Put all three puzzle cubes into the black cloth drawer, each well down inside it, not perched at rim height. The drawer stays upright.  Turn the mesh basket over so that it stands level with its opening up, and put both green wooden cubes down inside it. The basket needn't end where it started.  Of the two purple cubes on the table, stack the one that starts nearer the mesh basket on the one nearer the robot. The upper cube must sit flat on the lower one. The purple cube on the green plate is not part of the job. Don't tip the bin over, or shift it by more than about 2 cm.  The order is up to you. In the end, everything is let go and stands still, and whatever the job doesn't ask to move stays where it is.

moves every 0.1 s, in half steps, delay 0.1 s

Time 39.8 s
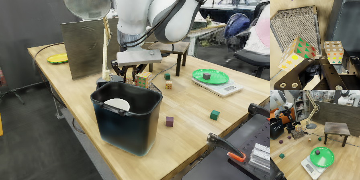C530 R493580410491595529404499473030e579442363

R464486521504422499490
R460496520504422499490
R458502520502422500490
R452506524502422500490
R445508529502424501490
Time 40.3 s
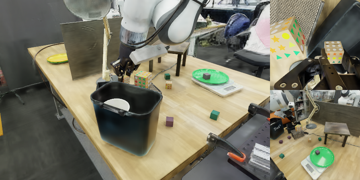C530 R488581410478595522430500429030e581444369

R450506530502442501490
R456506529500460502490
R459512528500476502490
R463514525500486502490
R461528528501492504490
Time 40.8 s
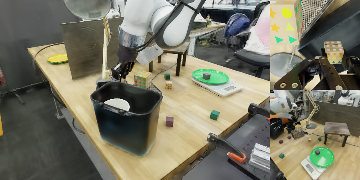C530 R484585411474595516449500414030e582449377

R458540533503494503490
R457552537502494501490
R456560539
R458548539
R462534538507498503490
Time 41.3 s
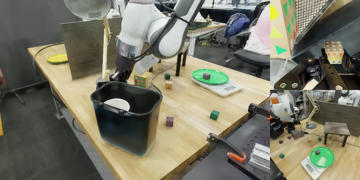C530 R481594412473595513451498413030e577456381

R465514535507498503490
R471500534507500503490
R475490533507500503490
R477486532507500503490
R481486531507502503490
